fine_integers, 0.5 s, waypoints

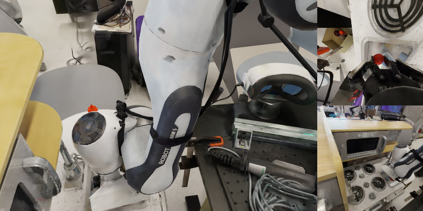R 548 -93 17, -11 -17 -98, 98 13 -13, 42. Camera 487 277 697, -7 -71 -70, -99 10 0
54843,-9317,1673,20257,23441,-3059,4185

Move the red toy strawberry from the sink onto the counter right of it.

53114,-11093,5830,20426,23560,-3100,175
